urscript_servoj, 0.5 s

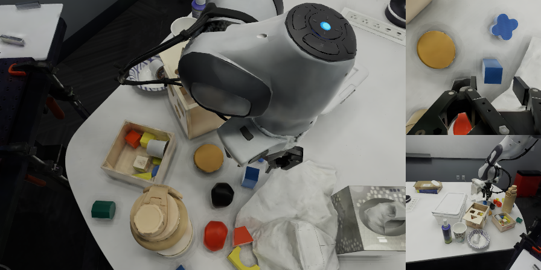R joints -1 53 -12 -95 17 146 83, 646 -139 105, -1 1 -100, 96 -29 -1, 54. Camera 530 -327 612, 2 46 -89, 100 -6 0
servoj([-0.0255, 0.9226, -0.2016, -1.6555, 0.2944, 2.5515, 1.4480])
rq_move(99)

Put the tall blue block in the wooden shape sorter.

servoj([-0.0216, 0.9363, -0.2124, -1.6393, 0.2996, 2.5520, 1.4753])
rq_move(100)
